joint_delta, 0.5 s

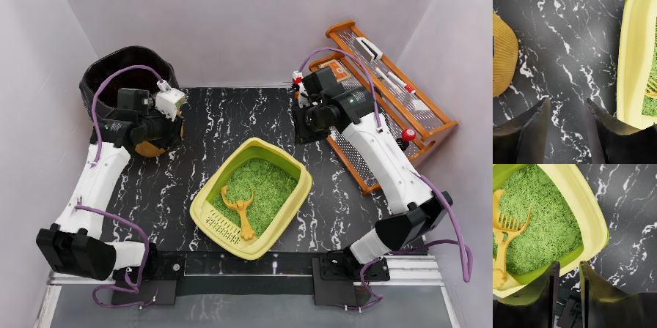R joints 29 87 101 -73 -2 10, 287 -136 283, 45 27 -85, 36 -93 -11, 21. L joints -9 73 77 -51 17 18, 313 217 255, 60 -40 -69, -55 -83 0, 36. Camera -185 3 956, 50 1 -86, 1 -100 -1

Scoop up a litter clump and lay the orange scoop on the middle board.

R659493432504640675501 L500500500500500500499
